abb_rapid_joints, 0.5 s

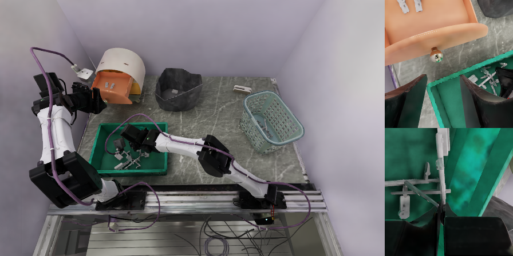R joints 69 149 129 -31 21 -55, 311 240 52, 55 41 -73, 69 28 67, 6. L joints 29 81 75 -41 37 33, 355 396 243, 76 -28 -58, -34 -94 1, 49. Camera -125 37 852, 51 -4 -86, -1 -100 4
T_ROB_R: MoveAbsJ [68.7,148.9,128.8,-31.1,20.9,-55.2], vmax, fine, tool0;
T_ROB_R: g_MoveTo 5.7;
T_ROB_L: MoveAbsJ [29.0,80.8,74.7,-41.4,37.3,33.0], vmax, fine, tool0;
T_ROB_L: g_MoveTo 49.4;

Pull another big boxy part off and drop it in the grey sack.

T_ROB_R: MoveAbsJ [69.0,143.2,127.9,-36.3,20.9,-54.9], vmax, fine, tool0;
T_ROB_R: g_MoveTo 0.0;
T_ROB_L: g_MoveTo 49.7;
